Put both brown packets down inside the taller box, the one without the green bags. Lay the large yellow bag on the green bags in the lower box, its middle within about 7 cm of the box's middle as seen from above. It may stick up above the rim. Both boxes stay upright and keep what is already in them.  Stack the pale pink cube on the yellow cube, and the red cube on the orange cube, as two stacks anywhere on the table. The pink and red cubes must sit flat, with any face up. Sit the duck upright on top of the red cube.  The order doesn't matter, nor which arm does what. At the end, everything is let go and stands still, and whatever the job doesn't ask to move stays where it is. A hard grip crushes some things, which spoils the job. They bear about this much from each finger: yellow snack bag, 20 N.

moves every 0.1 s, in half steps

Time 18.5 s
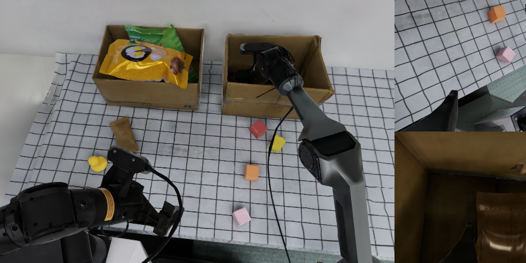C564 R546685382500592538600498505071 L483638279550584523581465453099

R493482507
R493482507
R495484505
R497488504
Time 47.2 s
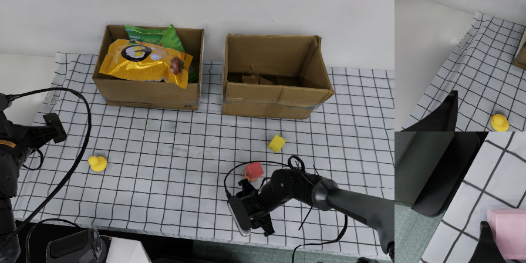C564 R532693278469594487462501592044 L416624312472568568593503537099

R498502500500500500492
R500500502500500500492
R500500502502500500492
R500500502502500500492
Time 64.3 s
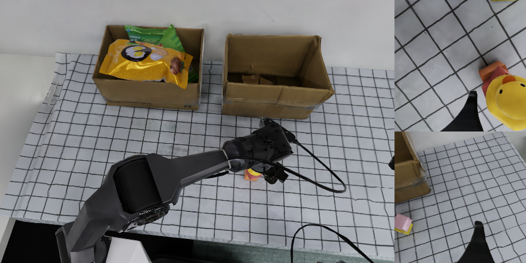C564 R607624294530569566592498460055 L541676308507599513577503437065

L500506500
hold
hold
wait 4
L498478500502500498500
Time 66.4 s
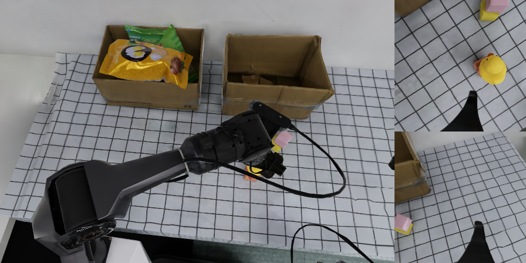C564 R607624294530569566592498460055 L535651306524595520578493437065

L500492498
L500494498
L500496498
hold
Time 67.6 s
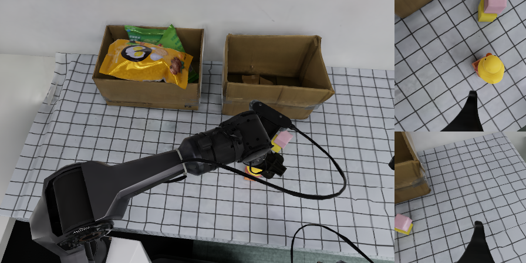C564 R607624294530569566592498460055 L535650306525595520577493437065

hold
hold
hold
hold
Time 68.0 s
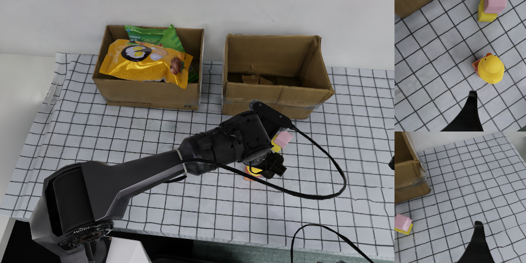C564 R607624294530569566592498460055 L535650306525595520577493437065

done
